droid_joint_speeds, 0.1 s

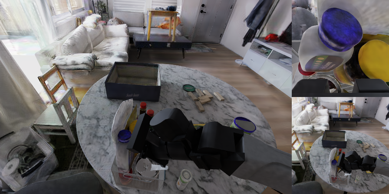R joints 23 152 150 -44 3 -18, 594 230 88, 65 22 -72, 55 -80 25, 9. Camera 439 399 516, 59 -51 -63, -62 -78 6

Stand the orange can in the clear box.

[0.00, 0.00, 0.00, 0.00, 0.00, 0.00, 1.00]
